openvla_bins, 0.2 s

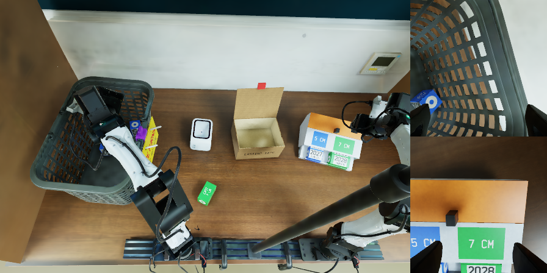R 580 -34 908, 11 -2 99, 96 24 -10, 60. L -319 -109 810, -26 -42 87, 37 -87 -31, 80. Camera 940, 4 -54 -84

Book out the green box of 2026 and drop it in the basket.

128 128 128 128 128 128 153 129 126 121 128 128 129 208
